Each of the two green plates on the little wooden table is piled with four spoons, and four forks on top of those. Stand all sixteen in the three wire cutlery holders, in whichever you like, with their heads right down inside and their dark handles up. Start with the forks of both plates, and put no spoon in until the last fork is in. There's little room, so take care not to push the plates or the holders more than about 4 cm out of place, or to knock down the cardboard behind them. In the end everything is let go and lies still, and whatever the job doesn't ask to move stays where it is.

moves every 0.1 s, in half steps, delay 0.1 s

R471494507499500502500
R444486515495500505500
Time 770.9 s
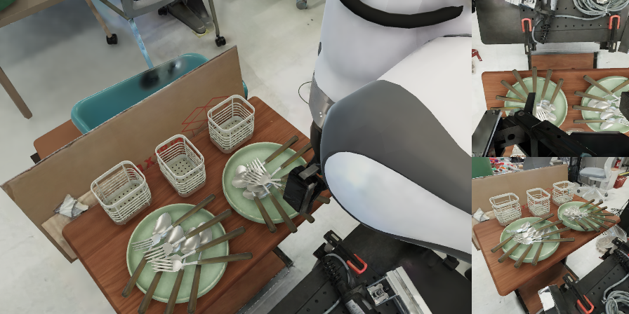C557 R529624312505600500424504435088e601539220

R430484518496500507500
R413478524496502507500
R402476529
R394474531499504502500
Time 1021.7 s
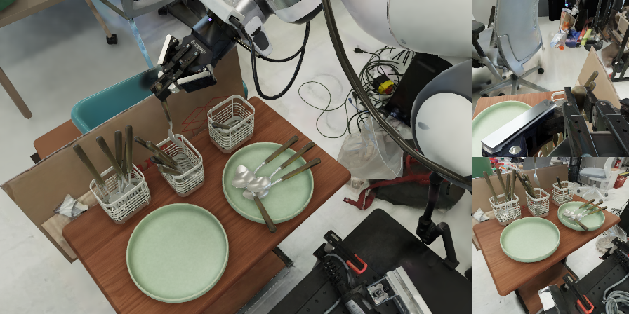C557 R463634366428541444439503580015e563568303

R494490512497496515490
R494490510497496515490
R496486509497496515490
R496484509497496515490
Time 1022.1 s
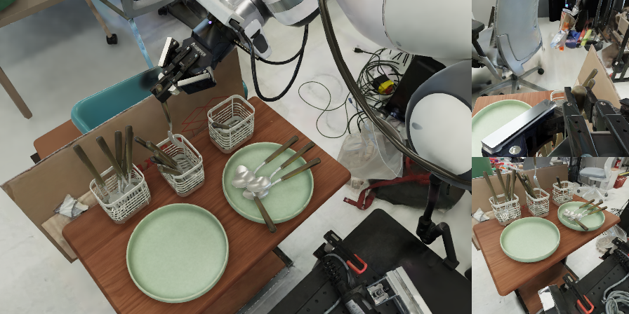C557 R463636367428540443439504579015e562569304

R496482509497496515490
R497480507497496515490
R497478507499498515490
R497478507499498515490
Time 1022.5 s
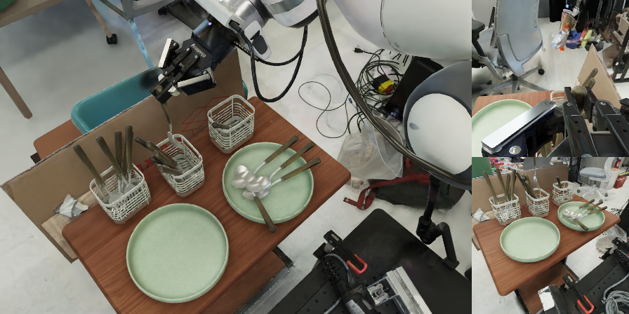C557 R462636367428540443439503579015e562570305

R498482509498498511490
R499488506498498509490
R497496505
hold
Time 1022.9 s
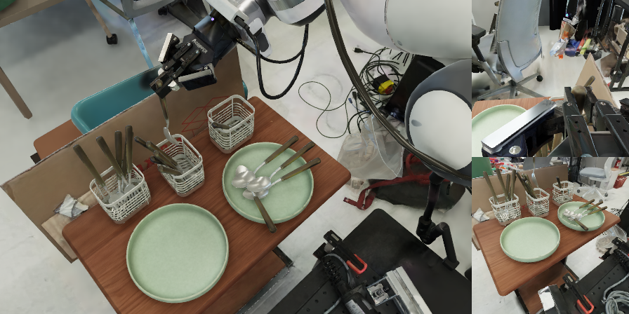C557 R463633368427535442438500579015e563571306

R498502499
hold
hold
hold
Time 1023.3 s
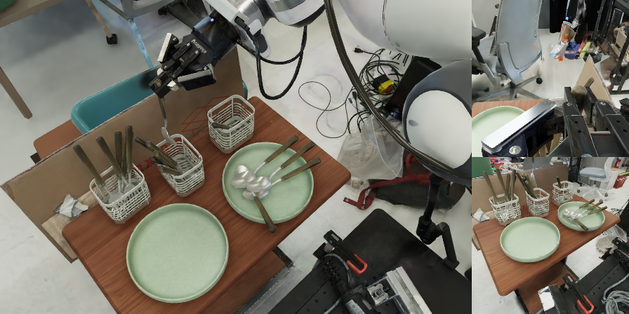C557 R462634368426534442438500578015e563573307

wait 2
R499530496
R497558497
R495568495
R500578502
R504576509
R506568515
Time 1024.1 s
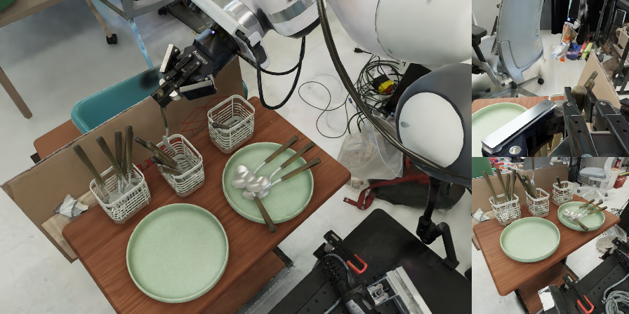C557 R462641367427533440437501578015e563575308

R508554517
R506546517
R504540516
R503538514
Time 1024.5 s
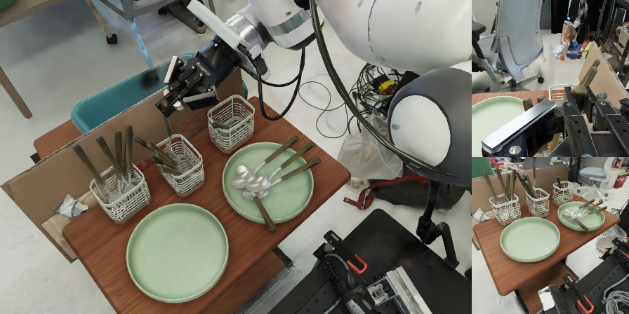C557 R463647368426532440437501578015e562579310

R503536514
R503530512
R504530509
R506532507505502497490
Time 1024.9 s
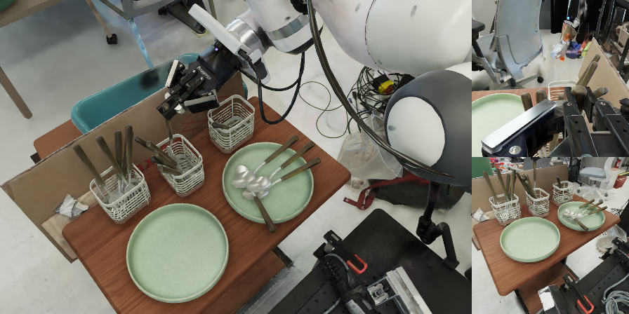C557 R463650368426532441438501578015e562580311

R507532504505502497490
R507528504505502495490
R507524504503502495490
R507520504503502495490
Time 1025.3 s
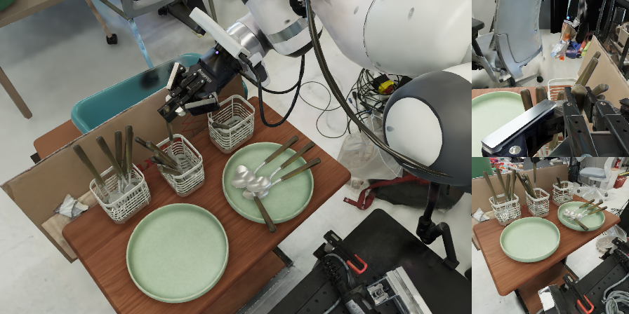C557 R463652368426532441438501578015e562581311

R507518504505502495490
R505518505505502495490
R505518505505500495490
R506516501
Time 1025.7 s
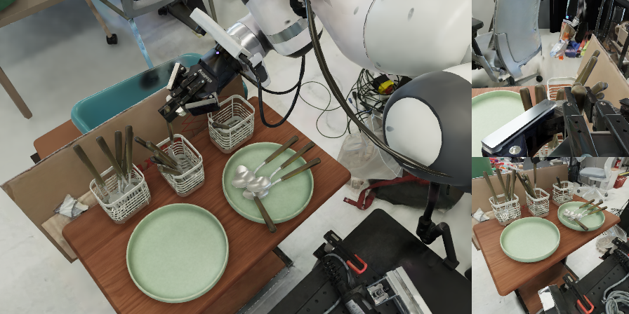C557 R463652369426532441438501578015e562581311

R504512499
R501508498
R500504498
R497502497
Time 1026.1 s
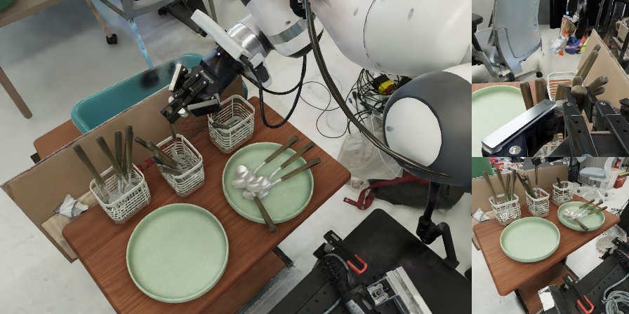C557 R464654369426534441438500578015e562581311

R498502499
hold
hold
hold
